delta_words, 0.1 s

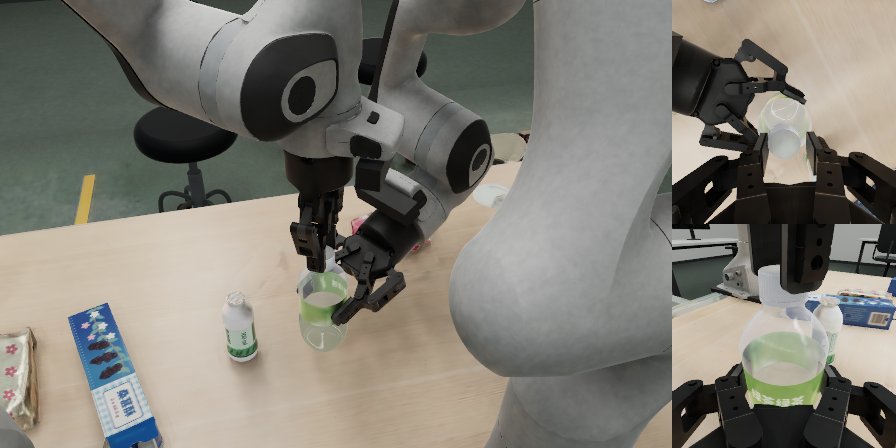R -16 558 546, -68 33 -65, -69 0 72, 58. L -18 462 542, 1 100 2, -29 2 -96, 35. Camera 629, 0 62 79, 100 0 0

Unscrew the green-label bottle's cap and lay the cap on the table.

R right 1 near 1 tipaway 0 close 40 L right 3 down 7 away 3 tipnear 1 close 35
